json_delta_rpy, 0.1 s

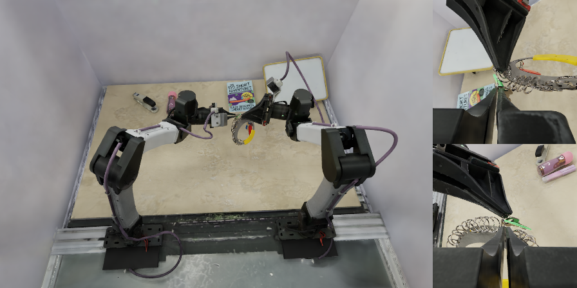R 380 -113 207, 28 96 -2, 89 -26 -37, 2. L 382 -66 200, 11 -99 -13, -80 -1 -59, 2. Camera -149 13 879, 52 -2 -86, -4 -100 -1

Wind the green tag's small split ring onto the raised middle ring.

{"right": {"grip": 0.00}, "left": {"position": {"x": 0.1, "y": 0.4, "z": 0.7}, "grip": 0.00}}
